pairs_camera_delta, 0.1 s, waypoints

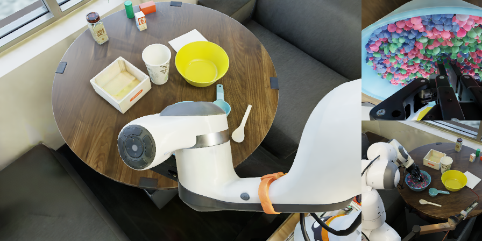R 12 12 690, 23 -7 97, -91 -37 19, 11. Camera 666, 0 -46 -89

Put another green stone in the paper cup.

position x=+1 y=+0 z=+0 rotation rx=-0.1 ry=-0.1 rz=+0.1 grip=-1
